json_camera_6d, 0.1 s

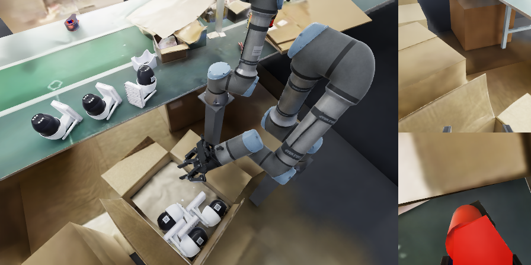R 461 -750 1414, 0 53 85, 16 84 -52, 49. L -69 155 830, -84 42 35, -20 -83 52, 44. Camera 995, 0 -53 -85
{"right": {"position": [0.461, -0.750, 1.414], "rotation": [0.987, -0.138, 0.088, 0.163, 0.837, -0.522], "gripper": 0.049}, "left": {"position": [-0.069, 0.155, 0.830], "rotation": [-0.509, -0.370, -0.777, -0.197, -0.829, 0.524], "gripper": 0.044}}

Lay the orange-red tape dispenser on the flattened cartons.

{"right": {"position": [0.564, -0.786, 1.437], "rotation": [0.997, -0.064, 0.045, 0.078, 0.841, -0.535], "gripper": 0.010}, "left": {"position": [-0.069, 0.155, 0.830], "rotation": [-0.508, -0.371, -0.777, -0.198, -0.828, 0.525], "gripper": 0.044}}
